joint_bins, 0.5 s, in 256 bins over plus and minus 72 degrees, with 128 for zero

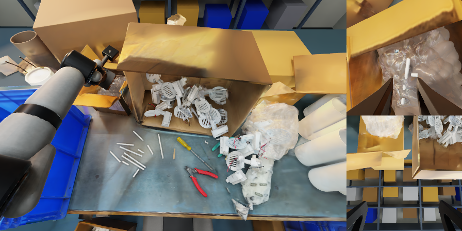R joints 52 71 127 -142 5 -67 -69, 279 -260 424, 78 -2 -62, 2 100 0, 89. L joints -47 17 -23 -46 1 42 -24, 670 310 150, 57 6 -82, -39 -86 -34, 29. Camera 240 39 590, 50 0 -86, 0 -100 0

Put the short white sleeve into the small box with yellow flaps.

128 128 128 128 128 128 128 252 127 133 122 120 137 134 131 85
